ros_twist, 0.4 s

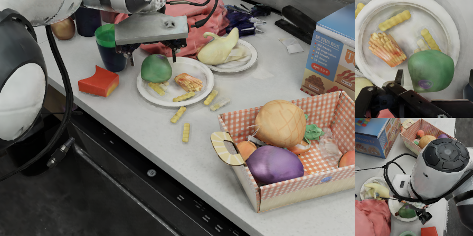R 790 184 67, 18 6 -98, -62 78 -7, 87. Camera 154 -315 632, 61 42 -67, 56 -83 0

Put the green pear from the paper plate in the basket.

twist: {linear: {x: 0.007, y: 0.001, z: -0.035}, angular: {x: -0.02, y: 0.00, z: 0.00}}
gripper: {position: 0.088}
